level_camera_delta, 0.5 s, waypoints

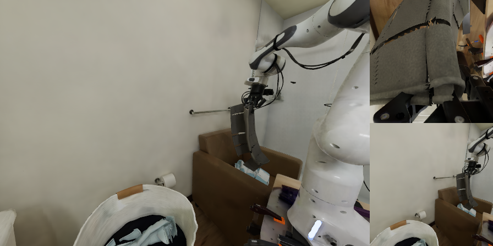R 423 95 777, -28 94 -20, 57 -1 -82, 23. Camera 446, 0 22 98, 100 -1 0

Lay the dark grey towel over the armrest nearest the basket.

R500501499501501500477
